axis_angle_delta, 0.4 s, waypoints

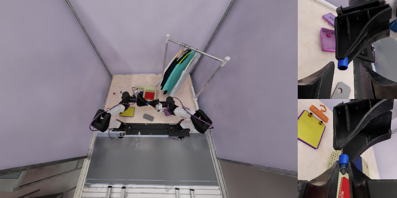R 194 4 206, -1 100 0, 70 1 71, 15. L 197 32 212, -1 -100 1, -87 2 49, 41. Camera -164 -15 962, 47 3 -88, 1 -100 -3

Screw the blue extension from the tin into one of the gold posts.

right position: 0.0 0.0 0.0; gripper: 0.0
left position: 0.5 -0.1 -0.4; rotation: 0.32 0.63 0.70 1.8; gripper: 4.2
